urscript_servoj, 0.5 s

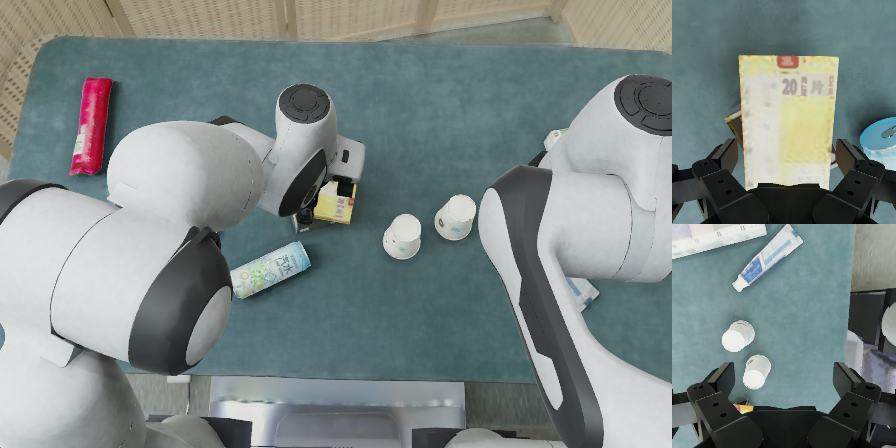R joints -1 -41 -1 -153 0 112 44, 329 -257 327, 0 1 -100, -100 1 0, 85. L joints -17 17 -5 -136 3 154 28, 466 56 65, 0 0 -100, -99 13 0, 85. Camera 51 -1 1100, 33 1 -94, 5 -100 1
servoj([-0.0141, -0.7220, -0.0169, -2.6647, 0.0024, 1.9473, 0.7677]) # right
rq_move(0) # right
servoj([-0.2971, 0.3030, -0.0939, -2.3791, 0.0577, 2.6795, 0.4817]) # left
rq_move(0) # left

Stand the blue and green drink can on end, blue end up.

servoj([-0.3041, 0.2563, -0.0956, -2.3856, 0.0690, 2.6349, 0.4592]) # left
